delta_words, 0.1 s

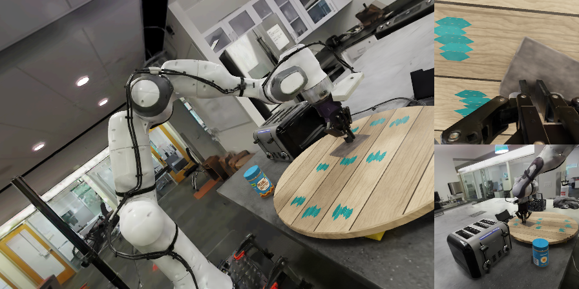R 267 361 729, -1 100 0, -84 0 -55, 15. Camera 432, -12 15 98, 78 62 0

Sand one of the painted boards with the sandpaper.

R left 13 down 2 near 18 tipaway 1 close 1
